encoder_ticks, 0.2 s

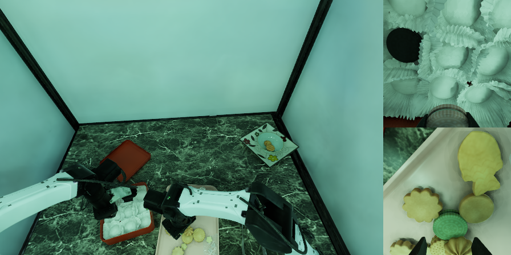R joints 70 126 97 -61 0 25, 163 -11 42, 0 1 -100, 67 -74 -1, 48. L joints -34 94 61 -58 1 30, 224 245 72, -3 -1 -100, -90 -43 3, 38. Camera -50 -66 813, 67 -1 -74, -5 -100 -3
2841,3483,3156,1356,2054,2333,48,1661,3118,2744,1385,2056,2392,38

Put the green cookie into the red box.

2842,3494,3142,1368,2052,2346,47,1660,3134,2698,1450,2045,2391,0
